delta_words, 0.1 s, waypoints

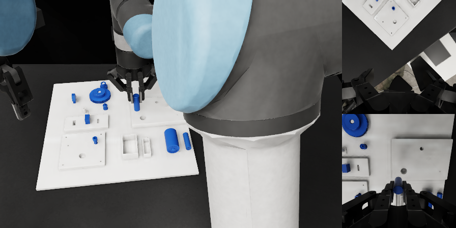R -82 585 661, 0 100 -1, 99 0 13, 15. L -273 402 435, -2 100 -1, 77 1 -64, 85. Camera 697, 1 70 71, 100 -1 0

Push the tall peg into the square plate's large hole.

R left 18 up 29 near 14 ccw 1 close 15 L right 0
